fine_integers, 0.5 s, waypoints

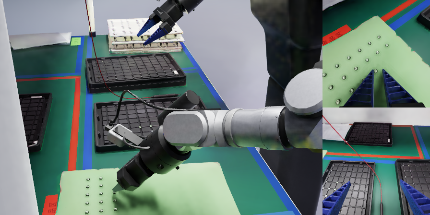R 328 -386 230, 81 11 -58, 12 -99 -2, 103. L 449 118 19, 57 -42 -71, -60 -80 0, 20. Camera 467 914 616, -14 -89 -44, -99 15 0
32779,-38552,22975,-27263,-1479,-14024,10340,44924,11818,1906,25595,-8596,10630,1980

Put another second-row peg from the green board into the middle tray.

32764,-38563,22973,-27267,-1490,-14023,10340,45143,12209,1113,25617,-8600,10649,2058
